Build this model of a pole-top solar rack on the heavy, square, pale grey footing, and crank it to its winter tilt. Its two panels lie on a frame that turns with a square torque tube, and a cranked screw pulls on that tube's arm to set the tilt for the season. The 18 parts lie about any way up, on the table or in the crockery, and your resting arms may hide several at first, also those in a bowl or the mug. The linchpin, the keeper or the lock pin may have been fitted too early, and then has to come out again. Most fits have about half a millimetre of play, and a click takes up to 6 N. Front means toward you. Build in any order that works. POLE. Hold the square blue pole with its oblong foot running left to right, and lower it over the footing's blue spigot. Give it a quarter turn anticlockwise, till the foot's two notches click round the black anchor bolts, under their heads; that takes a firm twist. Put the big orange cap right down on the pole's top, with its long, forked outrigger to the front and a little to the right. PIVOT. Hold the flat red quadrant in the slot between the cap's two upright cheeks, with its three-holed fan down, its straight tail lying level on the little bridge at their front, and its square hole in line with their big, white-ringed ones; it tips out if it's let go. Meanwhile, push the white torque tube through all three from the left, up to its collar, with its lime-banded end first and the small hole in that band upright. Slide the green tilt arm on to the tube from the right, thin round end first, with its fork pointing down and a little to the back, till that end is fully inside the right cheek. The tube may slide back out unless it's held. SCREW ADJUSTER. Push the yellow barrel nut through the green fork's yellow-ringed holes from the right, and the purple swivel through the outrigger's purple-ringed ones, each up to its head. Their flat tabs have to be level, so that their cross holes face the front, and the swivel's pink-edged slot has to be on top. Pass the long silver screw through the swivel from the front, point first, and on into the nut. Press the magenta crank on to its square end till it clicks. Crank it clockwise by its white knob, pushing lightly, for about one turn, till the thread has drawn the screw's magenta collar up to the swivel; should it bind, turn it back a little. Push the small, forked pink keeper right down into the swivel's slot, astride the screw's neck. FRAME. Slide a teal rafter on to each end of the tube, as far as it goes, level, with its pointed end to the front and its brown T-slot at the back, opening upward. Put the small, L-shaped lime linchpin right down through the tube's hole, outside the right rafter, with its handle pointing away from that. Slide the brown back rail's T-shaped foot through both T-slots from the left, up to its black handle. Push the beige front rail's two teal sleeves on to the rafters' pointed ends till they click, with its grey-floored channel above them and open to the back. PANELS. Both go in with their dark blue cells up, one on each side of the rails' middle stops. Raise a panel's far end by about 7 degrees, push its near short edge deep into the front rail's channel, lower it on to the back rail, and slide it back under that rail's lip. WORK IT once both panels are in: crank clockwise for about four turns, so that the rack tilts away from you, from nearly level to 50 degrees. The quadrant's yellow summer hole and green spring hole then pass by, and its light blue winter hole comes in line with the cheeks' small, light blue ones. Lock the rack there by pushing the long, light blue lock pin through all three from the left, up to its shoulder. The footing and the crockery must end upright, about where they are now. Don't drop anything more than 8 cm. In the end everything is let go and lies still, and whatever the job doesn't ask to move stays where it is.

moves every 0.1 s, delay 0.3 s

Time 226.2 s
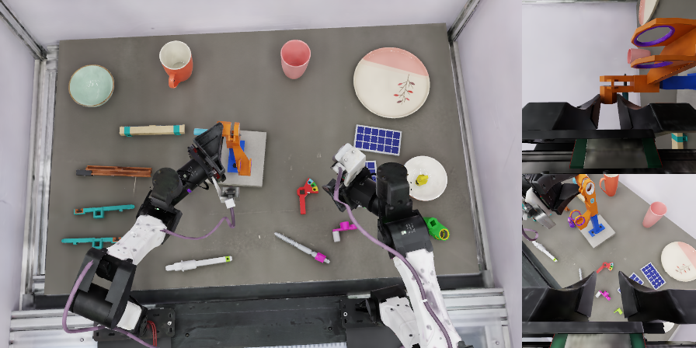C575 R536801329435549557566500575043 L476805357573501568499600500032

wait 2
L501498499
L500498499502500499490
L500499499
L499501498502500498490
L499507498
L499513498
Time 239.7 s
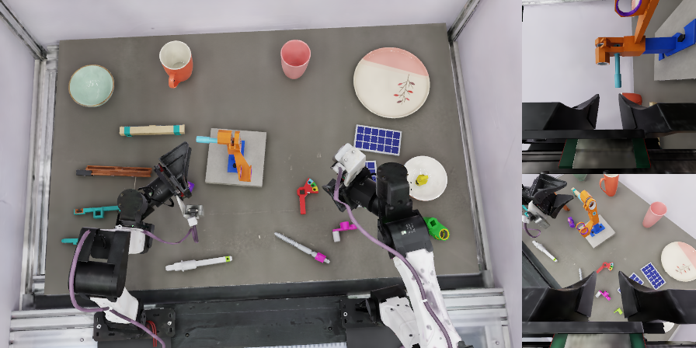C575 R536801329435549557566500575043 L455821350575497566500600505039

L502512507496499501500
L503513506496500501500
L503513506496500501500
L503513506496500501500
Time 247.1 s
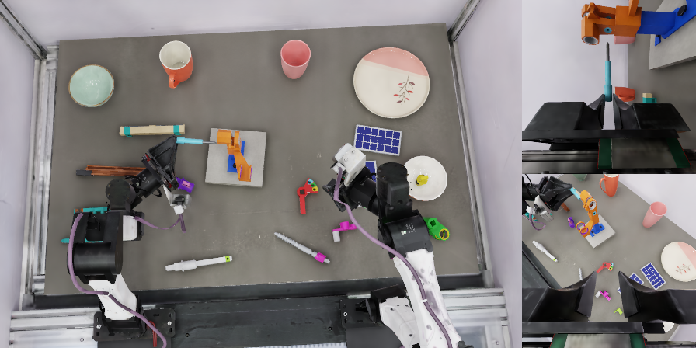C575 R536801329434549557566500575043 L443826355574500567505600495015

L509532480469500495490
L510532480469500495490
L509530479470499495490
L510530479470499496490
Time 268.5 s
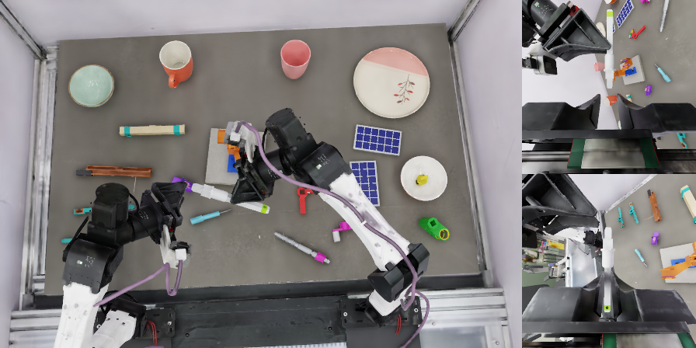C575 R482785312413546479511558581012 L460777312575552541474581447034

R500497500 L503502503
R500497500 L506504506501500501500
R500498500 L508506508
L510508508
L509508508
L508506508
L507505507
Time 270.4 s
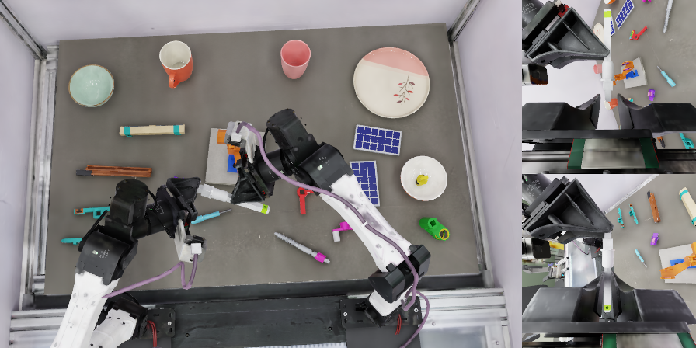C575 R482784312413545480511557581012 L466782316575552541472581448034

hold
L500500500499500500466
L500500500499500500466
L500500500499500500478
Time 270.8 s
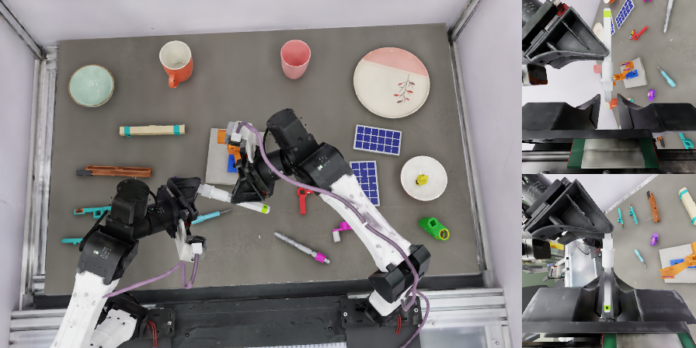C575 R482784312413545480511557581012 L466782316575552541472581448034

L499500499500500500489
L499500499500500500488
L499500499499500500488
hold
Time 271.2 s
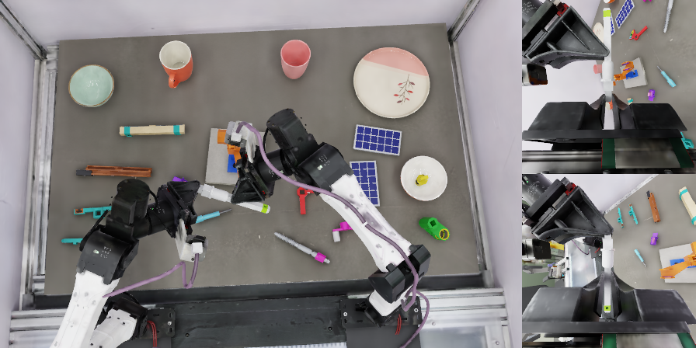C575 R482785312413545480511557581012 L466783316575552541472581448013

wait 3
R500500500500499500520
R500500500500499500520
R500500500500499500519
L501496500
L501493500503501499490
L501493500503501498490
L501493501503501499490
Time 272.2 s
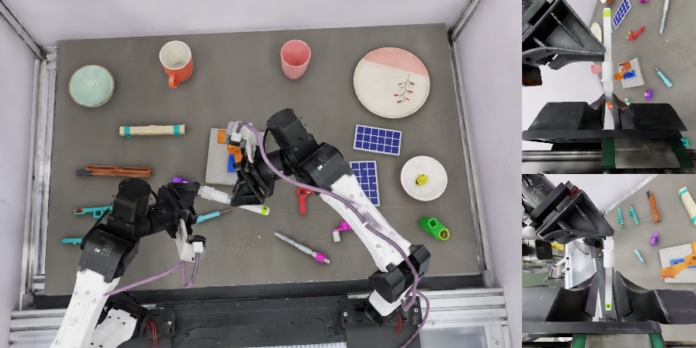C575 R482785312413545480511557581031 L466784316574554539472579445013

L502493500503501499490
L502493500503501499490
L502493500503501499490
L501494501503500499490
L501494501
L500495501
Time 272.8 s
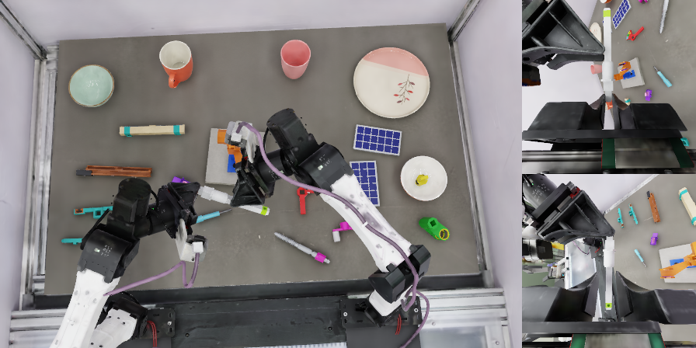C575 R482784312413545480511557582031 L466784316574554539472579445013

L500497501
hold
hold
hold
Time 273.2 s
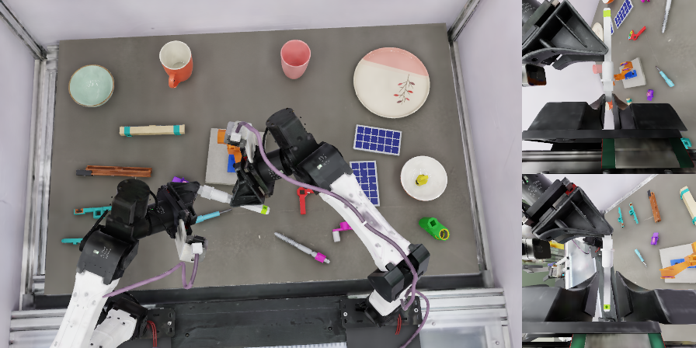C575 R482785312413545479511557581031 L466783316575553541472580447013

R508497500499500499500
R516494499499499499500
R516494499
R517495500
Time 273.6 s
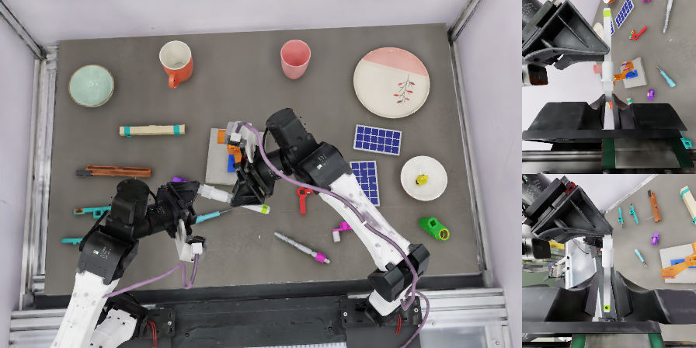C575 R482785312413545479510557581031 L466782316575552541472580447013

R515496499
R515495499
R512496499
R512495502
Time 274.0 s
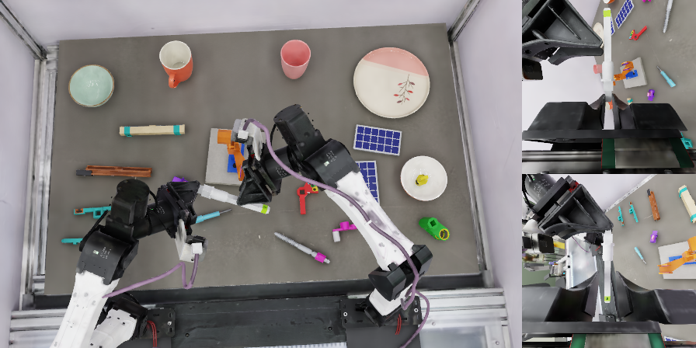C575 R486782313414546479510558581031 L466782316575552541472580447013

R513493505500501500500
R511493505
R508498503
R504501499
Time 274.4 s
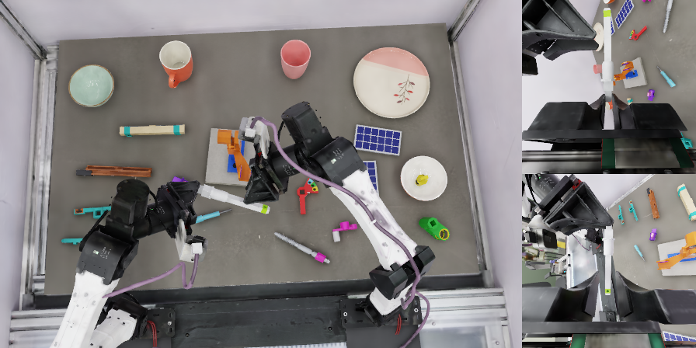C575 R489780314413546479510557582031 L466782316575552541472580447013

R502501498
R501500498
hold
hold
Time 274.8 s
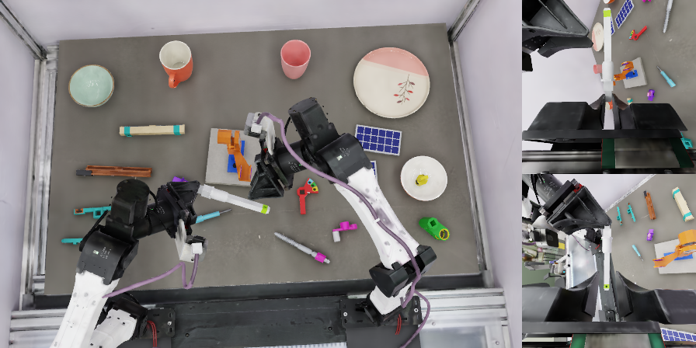C575 R491779315413546480511557582031 L466782316575552541472580447013

hold
hold
hold
R512491495498502498500
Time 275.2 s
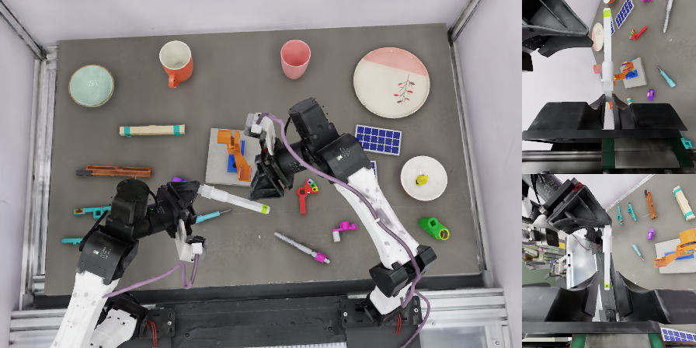C575 R491779315413546480511557581031 L466782316575552541472580447013

R523482491497504495500
R529473492501510495500
R530471493506515495500
R527485493508519494500
R525490493510522494500
R524501495510524493500
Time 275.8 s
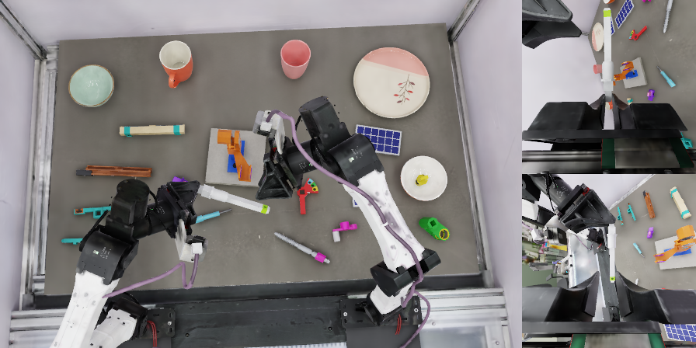C575 R497773314413547485516556581031 L466782316575552541472580447013

R520508502510525493500
R517516508509526493500
R515520510508525493500
R514521511508526494500
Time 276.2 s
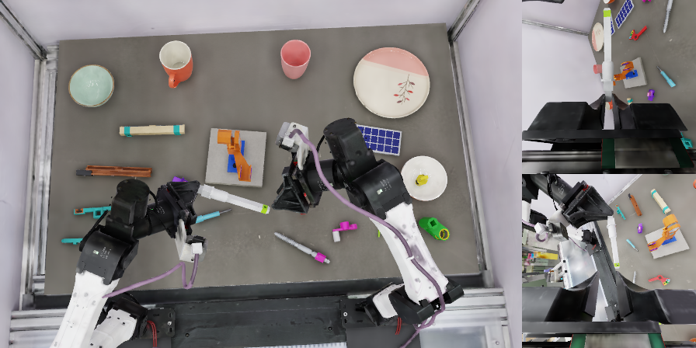C575 R506769308414552504533547582031 L466782316575552541472580447013

R515520511509526495500
R515519511510527495505
R516519512511527495505
R516519514511528496500
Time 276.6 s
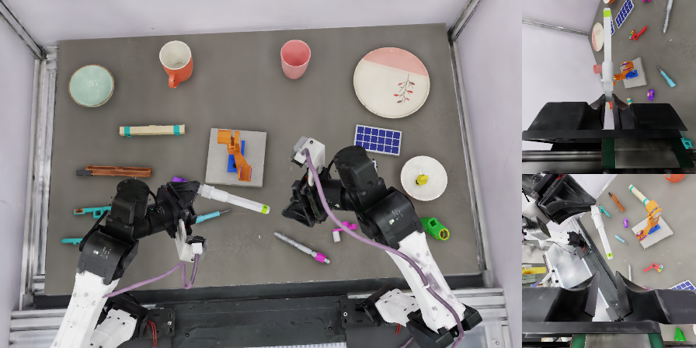C575 R511777306421557522551540576031 L466782316575552541472580447013

R516521515511528496500
R516521515510529496500
R516520515511529497500
R516520515511529497500
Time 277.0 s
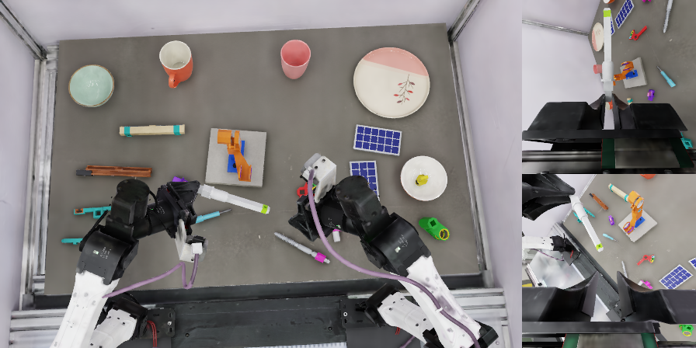C575 R517784304431560540566531568036 L466782316575552541472580447013

R516521515511529498500
R516520515511528498500
R516520515511528499500
R516520515511529499500
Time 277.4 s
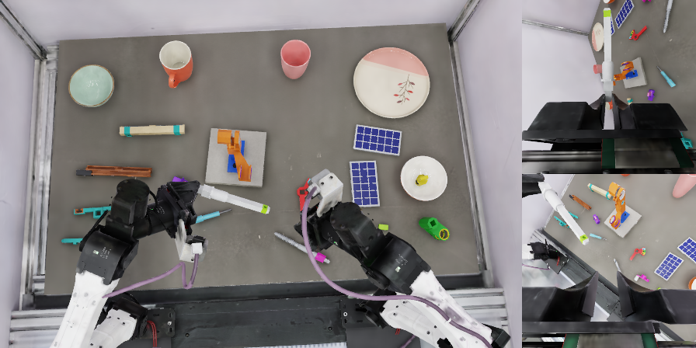C575 R521792302443561555578522558036 L466782316575552541472580447013

R515521514511529500500
R515522513512529500500
R516524513512529500500
R515525512513529501500
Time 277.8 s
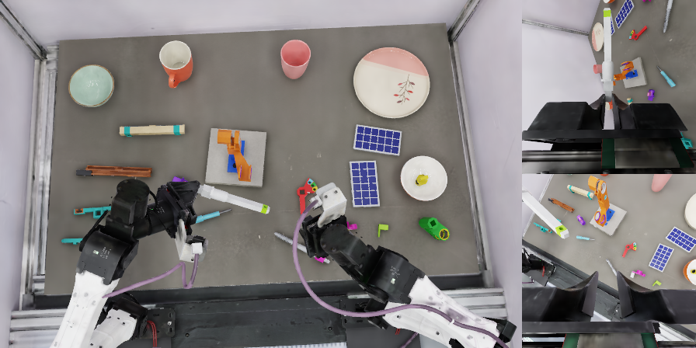C575 R524799302454560566587515547036 L466782316575552541472580447013

R515525512513529502500
R512526511514528502500
R509526511514527503500
R503533511513522503500
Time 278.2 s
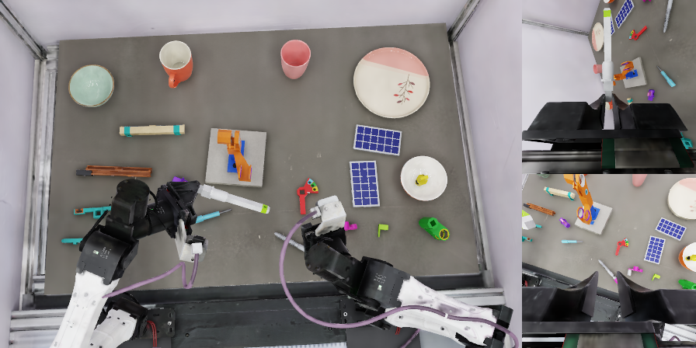C575 R527808301469557576594508532036 L466782316575552541472580447013

R500538511512518503500
R500527511511514504500
R497525512510509505500
R495526514510506506500
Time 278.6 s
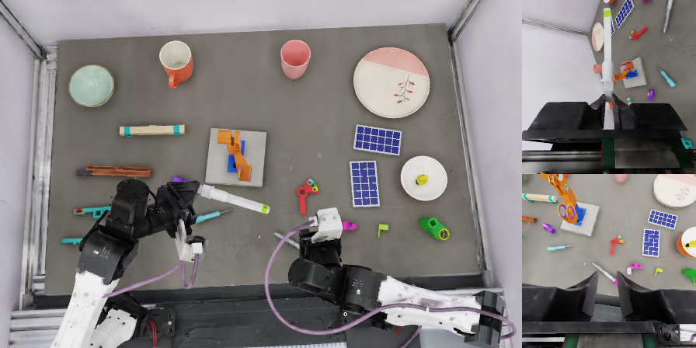C575 R527821301485554583599503516036 L466782316575552541472580447013

R498522513509505505500
R498524514509505503500
R496522516508504503500
R496527518508504502500
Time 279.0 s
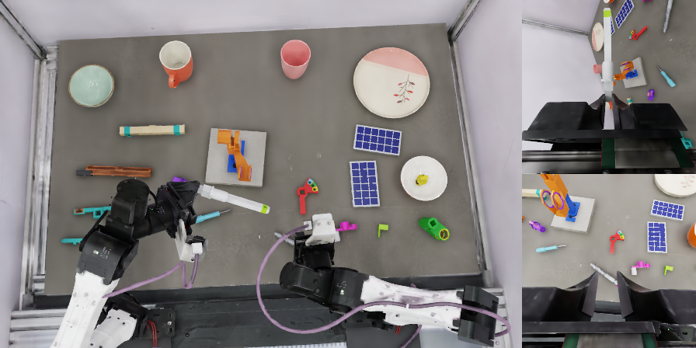C575 R526830302486552584599505513036 L466782316575552541472580447013

R496530518507503500500
R494526519507502501500
R494521520506502501500
R497512517506502502500
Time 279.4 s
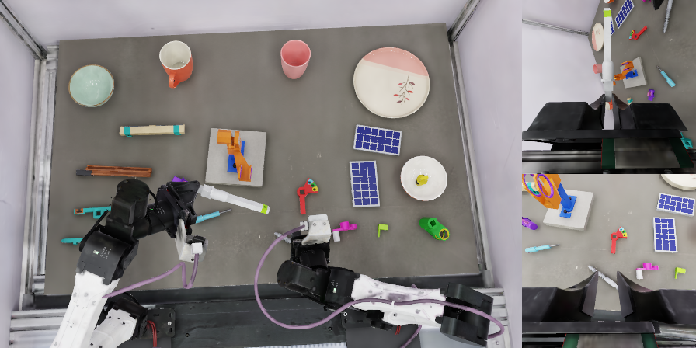C575 R524840304487551585599505513036 L466782316575552541472580447013

R500508517506502501500
R503506515506502501500
R507508515505503499500
R508506511505503498500
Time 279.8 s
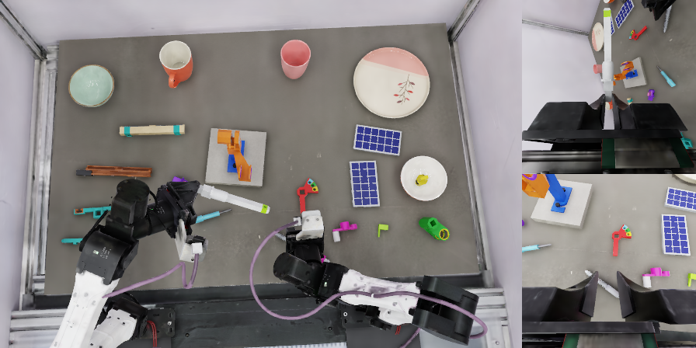C575 R522847308487551585599503513036 L466782316575552541472580447013

R509505509504503498500
R511505507504504498500
R514507507503505497500
R516509506503505496500
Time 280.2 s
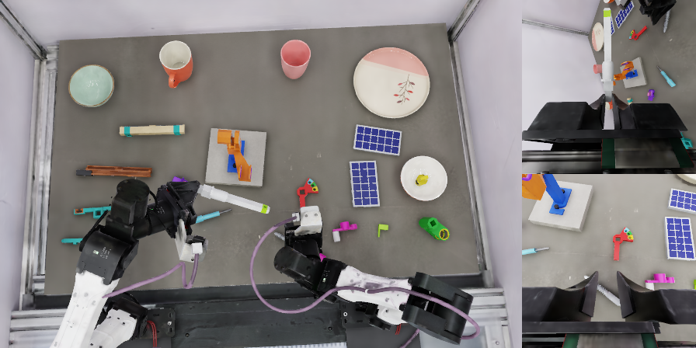C575 R521849311487550586599503514036 L466782316575552541472580447013

R517509506503506496500
R516507505503505497500
R513504504503505498500
R512502503503504498500
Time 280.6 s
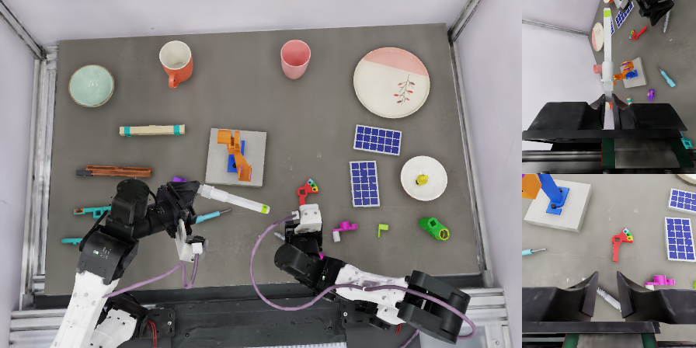C575 R523851313488551585599501513036 L466782316575552541472580447013

R511501503504504499500
R511501503504504498500
R511501503504504499500
R510500503504504498500
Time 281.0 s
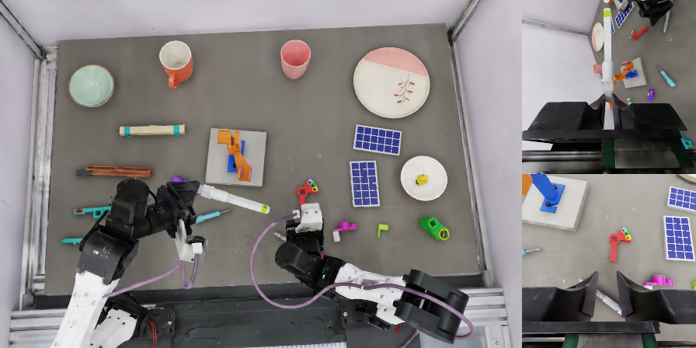C575 R523852313489551585599501512036 L466782316575552541472580447013

R508499503504504499500
R505497503503503499500
R503498502
hold
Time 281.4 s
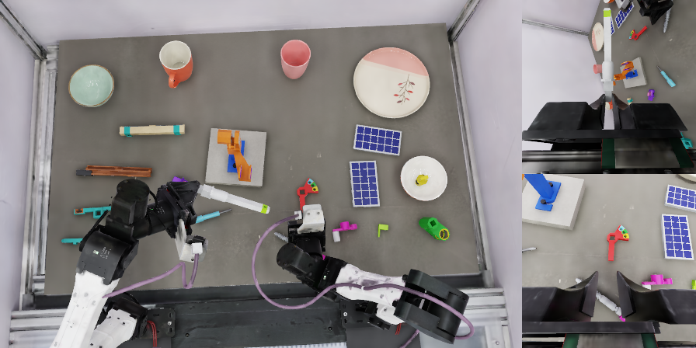C575 R525853313491550586599499511036 L466782316575552541472580447013

hold
hold
hold
hold
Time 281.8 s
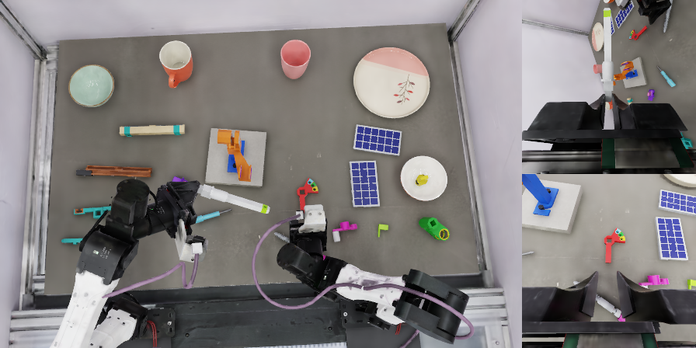C575 R526852314493548587600499509036 L466782316575552541472580447013

R498502502500500501500
R496504505
R497506507
R497507508
R497506508
R495505508
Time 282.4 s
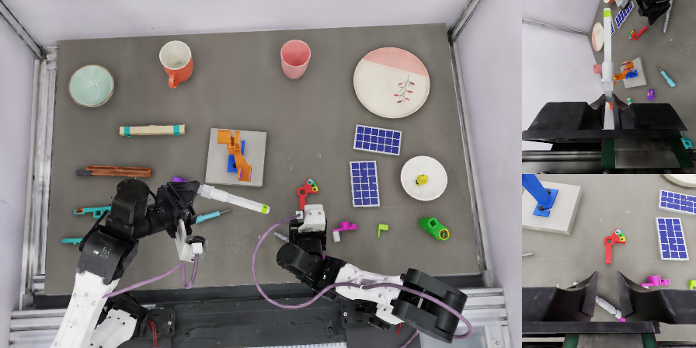C575 R526853315494548588600499508036 L466782316575552541472580447013

R494505508499497502500
R494506508499497502500
R493506508499497502500
R493506508499496502500
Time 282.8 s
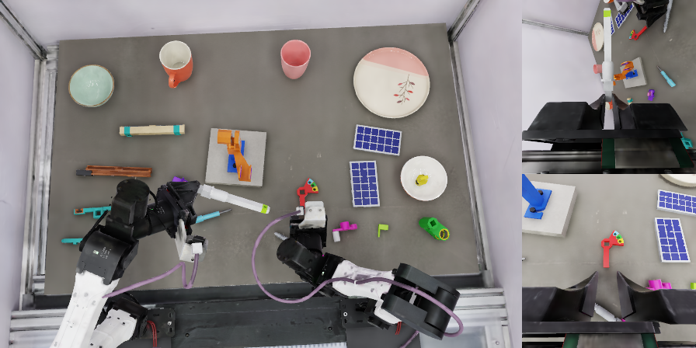C575 R527855318496547588600498505036 L466782316575552541472580447013

R492504506499496502500
R494504505499497502500
R494505504498497501500
R496506504498497501500
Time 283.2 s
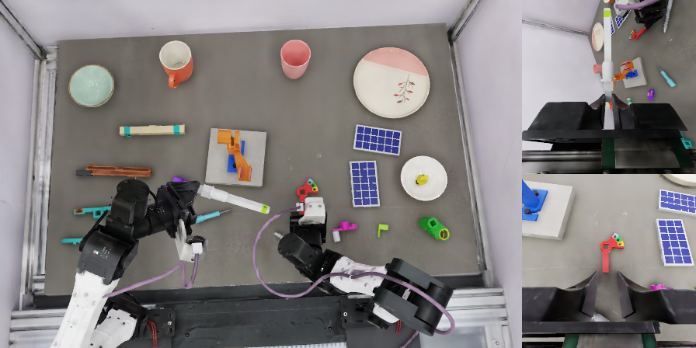C575 R527856320496547588600498505036 L466782316575552541472580447013

R496505503498497501500
R494502502498497501500
R493501500498497501500
R494501499498497501500
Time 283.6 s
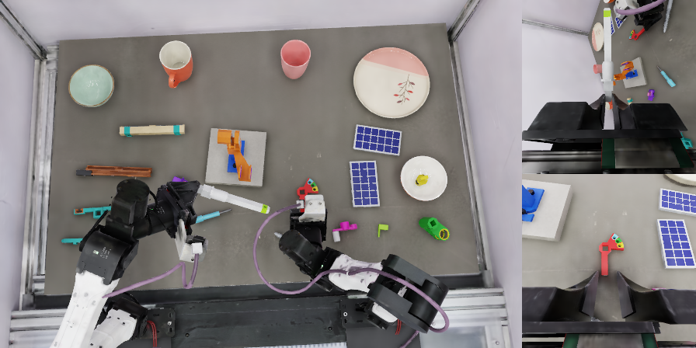C575 R527858322497547588600498505036 L466782316575552541472580447013

R494501499498497501500
R494501499498497501500
R494501500499497501500
R496500500
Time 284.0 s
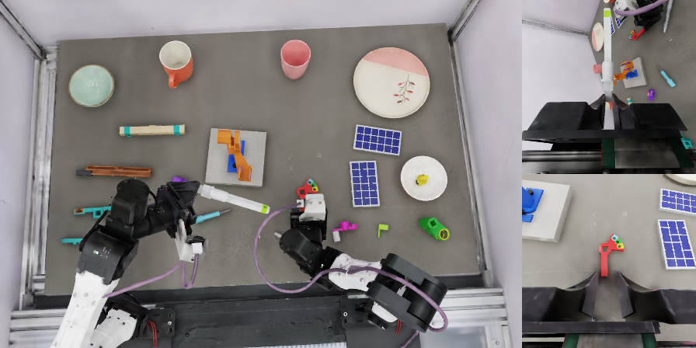C575 R527858322496548588600498505036 L466782316575552541472580447013

R497499501
R498498501
R498498501
R498498501
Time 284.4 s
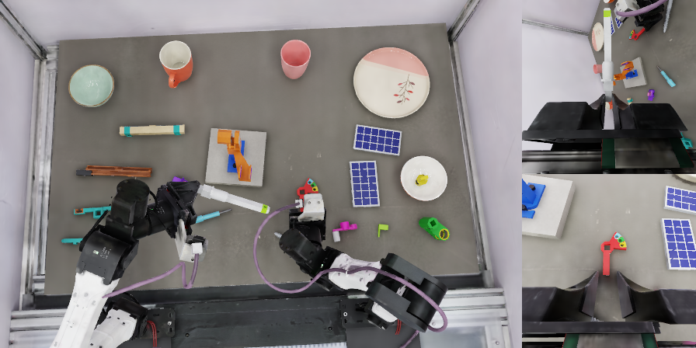C575 R526859321494549587600498507036 L466782316575552541472580447013

R499498501
R499498501
R499499501
hold
R500499501500501500464
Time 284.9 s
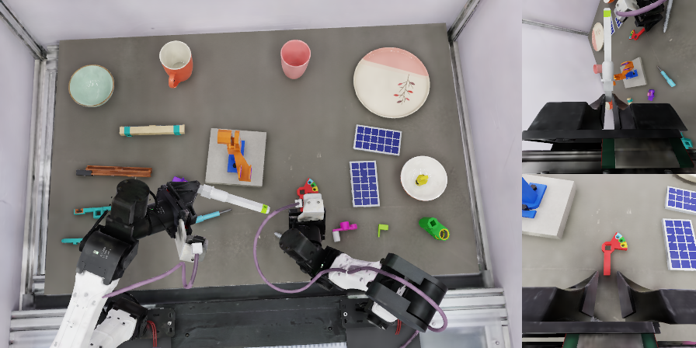C575 R526858322494549587600499508036 L466782316575552541472580447013

R500500500500501500464
R500500500500501500477
R500500500500501500488
R500500500500501500488
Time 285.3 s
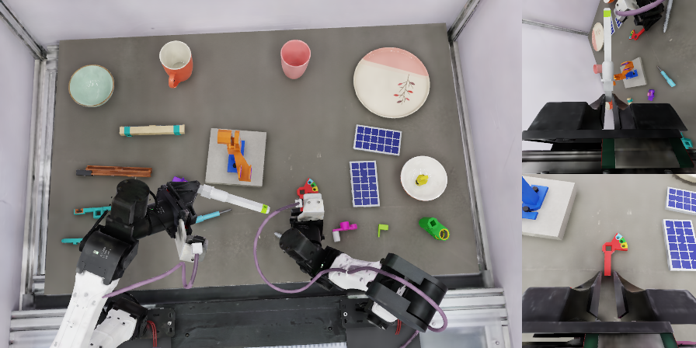C575 R526858322493548587600499508012 L466782316575552541472580447013

R500500500500500500488
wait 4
R505494495497500496490 L496492510507502497490
R509488490494499493490 L492483520515503494490
R505474493495499498490 L486485526519503492490
R500463497497500504490 L483491529520502491490
R497471499498500506490 L490494519516503493490
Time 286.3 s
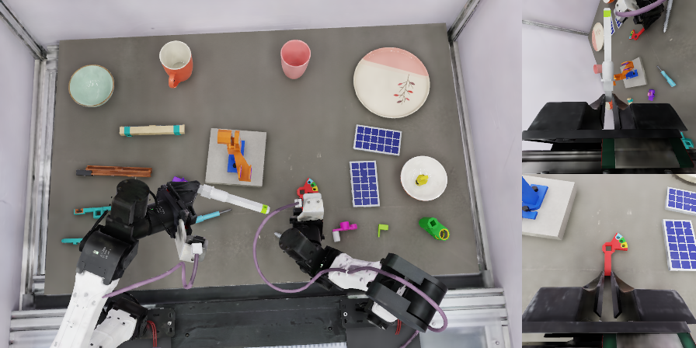C575 R526857321495550586600496508012 L465782317575551542473582450013

R490473501499500511490 L491493517516504493490
R486475503499500516490 L490493517516503494490
R487480503499500515490 L491495513513503494490
R484474506500500518490 L489499514513502495490
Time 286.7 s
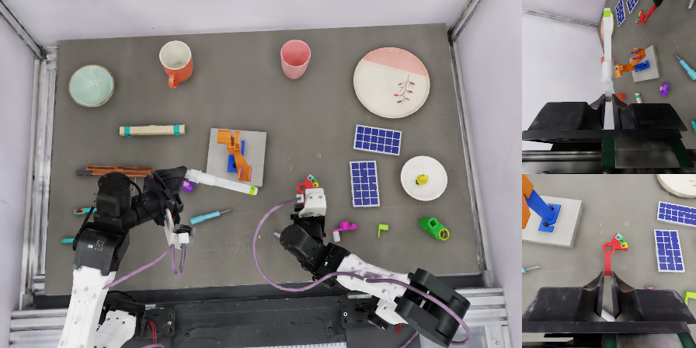C575 R525846322492549587600502508012 L459783325576542549478588459013

R481473507501500520490 L489499514514502495490
R480472507500500522490 L485502517514501495490
R479469508501500523490 L484503518514501495490
R478467509501500524490 L486500517514501495490
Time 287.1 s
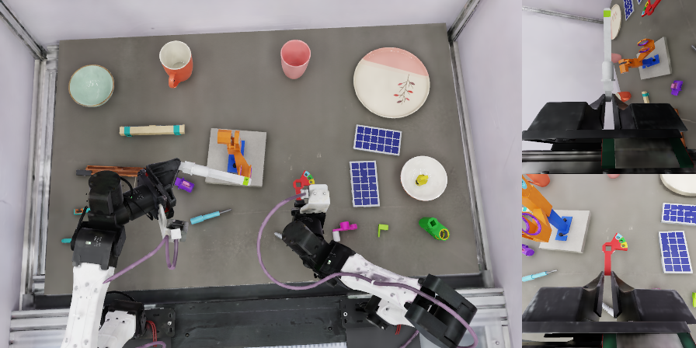C575 R522841323487548587599513507012 L455785329577536553481592465013

R478466509502500525490 L487502517513502495490
R477466510502500526490 L488504516512502496490
R476465510503500526490 L487504516512501496490
R475462511503500527490 L488504514512501496490
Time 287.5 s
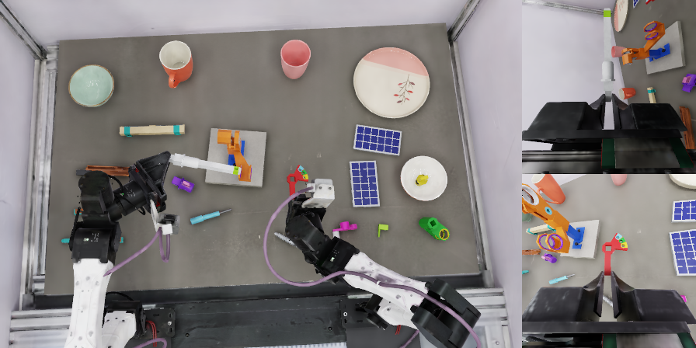C575 R517835325480546586595532504012 L448789335576528559486595474013

R475460511504499528490 L488504514511501496490
R476459511504499528490 L488503513510501496490
R476459511504500528490 L488503512509501496490
R476458510504499528490 L488504511509501496490
